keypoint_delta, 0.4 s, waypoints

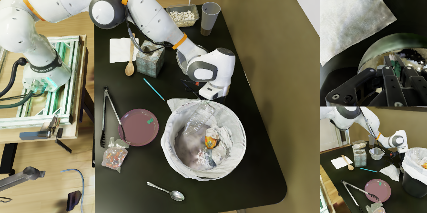R 227 954 398, -4 88 -48, 99 -1 -10, 12. Camera 994, 0 89 45, 100 0 0

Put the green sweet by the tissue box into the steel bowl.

R505505498519502501494501504
